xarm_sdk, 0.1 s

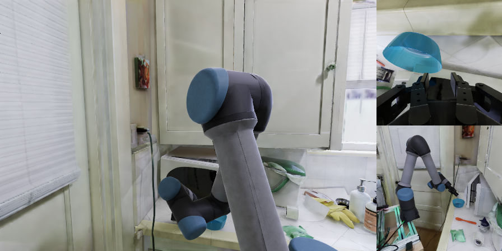R 480 -23 92, 36 -68 -63, 79 58 -18, 35. Camera -155 427 539, 84 -53 -10, -53 -85 0
arm.set_servo_cartesian([479.8, -22.9, 91.9, -164.5, 48.9, 138.2])
arm.set_gripper_position(353)

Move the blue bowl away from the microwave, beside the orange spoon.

arm.set_servo_cartesian([490.6, -35.7, 73.5, -164.5, 48.8, 138.3])
arm.set_gripper_position(355)
